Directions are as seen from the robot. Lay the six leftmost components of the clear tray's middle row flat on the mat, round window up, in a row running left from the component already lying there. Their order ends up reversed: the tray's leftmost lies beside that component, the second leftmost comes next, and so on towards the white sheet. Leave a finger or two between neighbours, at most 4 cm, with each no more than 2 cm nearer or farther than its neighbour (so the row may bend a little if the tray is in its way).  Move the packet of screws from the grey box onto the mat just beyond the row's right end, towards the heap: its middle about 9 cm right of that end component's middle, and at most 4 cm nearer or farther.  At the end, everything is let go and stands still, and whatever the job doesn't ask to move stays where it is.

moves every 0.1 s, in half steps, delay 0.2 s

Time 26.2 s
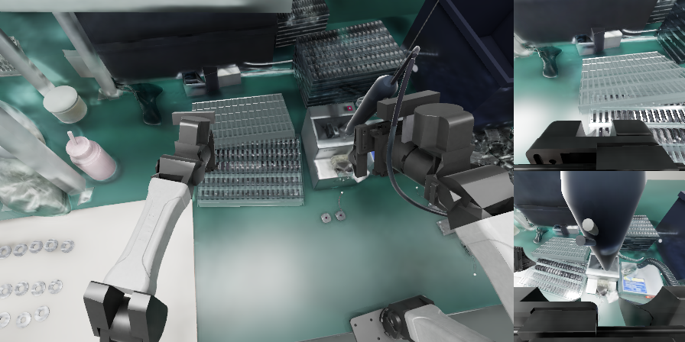C566 R555642324479564574596502526074 L463684340497575566600501503012

hold
L502504498
hold
hold
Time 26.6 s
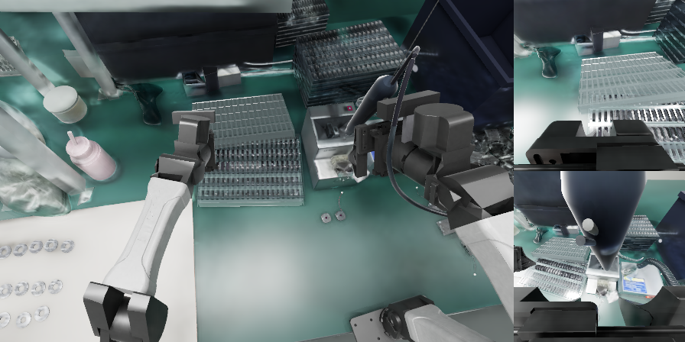C566 R555642324479564574596502526074 L463683340498575566600501502012

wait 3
L500504500
L500510500498500500500
L498516500
L500522500
L500522498496500501500
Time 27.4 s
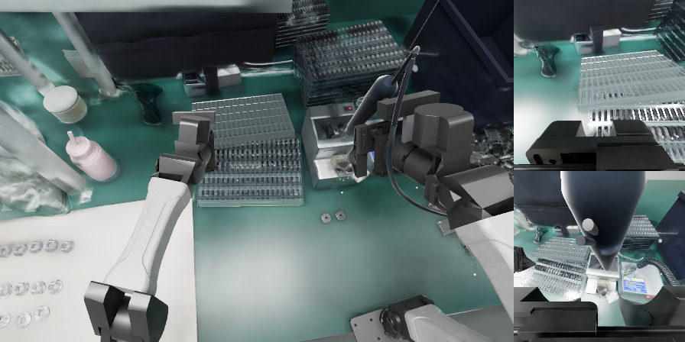C566 R555642324479564574596502526074 L463684339498576565600501502012

L500522498
L500526498496500501500
L500524498
L500520498
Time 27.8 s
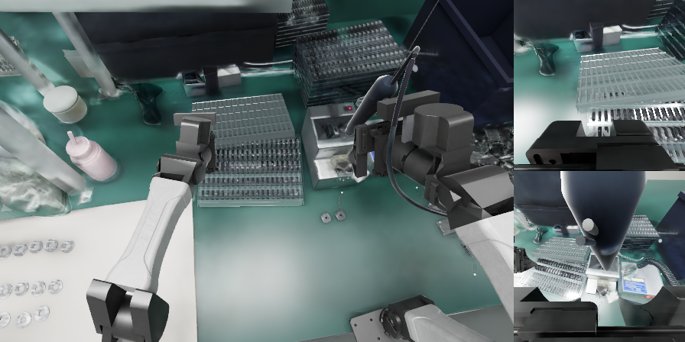C566 R555642324479564574596502526074 L463686339498577564600501502012

L500516498
L500514498
L500514498
L500514498
L500514498
L500510498
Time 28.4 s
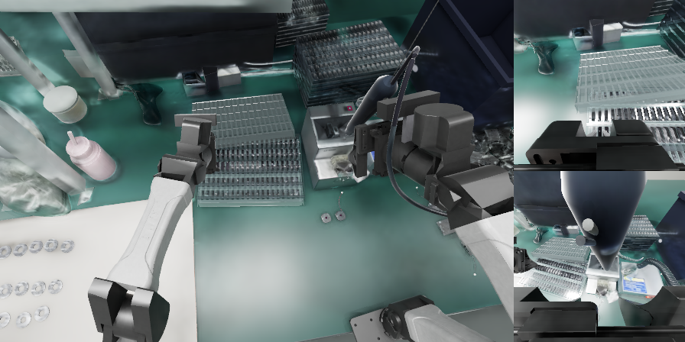C566 R555642324479564574596502526074 L463687339498577564600501502012

hold
L501496504
L499494504
L500496502
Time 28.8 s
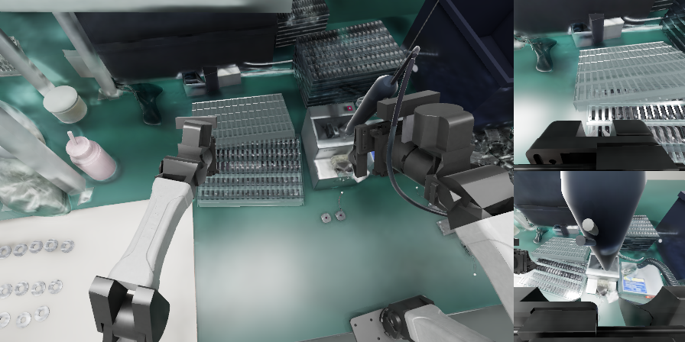C566 R555642324479564574596502526074 L463689339498578563600502502012

hold
hold
L500498500498500500489
L500498500498500500489
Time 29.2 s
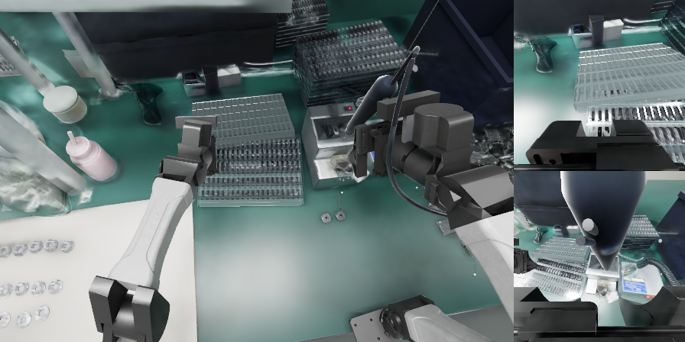C566 R555642324479564574596502526074 L463689339498577563600501502012

L498498500500500500495
L500498500500500500495
L500498498498500500495
L500480500502500500495
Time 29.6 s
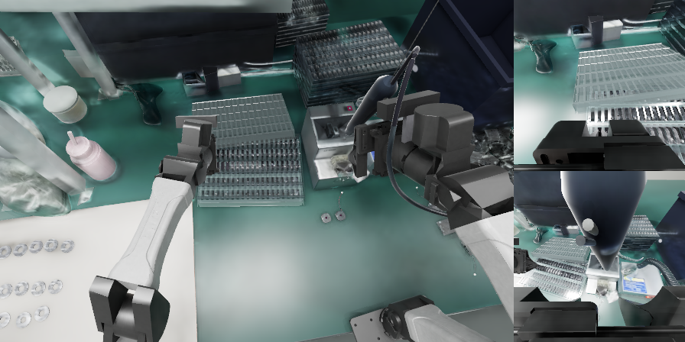C566 R555642324479564574596502526074 L463689339498577563600501501005

L500462502506500499495
L500440502510500498495
L500418502516500496495
L506392501519498496495
